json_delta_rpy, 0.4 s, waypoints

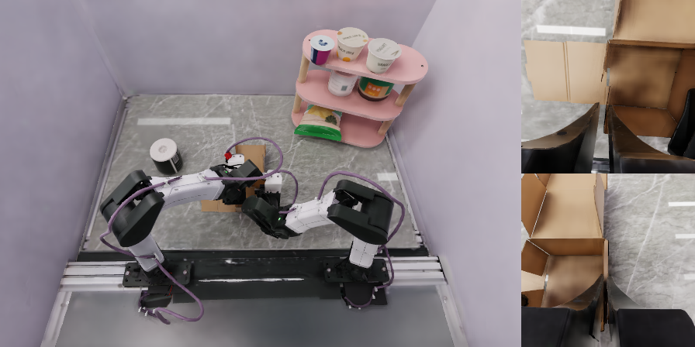R 260 -36 60, 93 0 -37, 0 -100 0, 6. L 239 74 60, 48 3 -87, 5 -100 -1, 13. Camera -187 17 949, 51 -3 -86, -2 -100 3

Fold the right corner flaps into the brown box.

{"right": {"rotation": {"roll": 0.1, "pitch": 0.0, "yaw": 0.0}, "grip": 0.00}, "left": {"position": {"x": 0.9, "y": -0.8, "z": 1.2}, "rotation": {"roll": 0.0, "pitch": 0.0, "yaw": -0.1}, "grip": 0.00}}
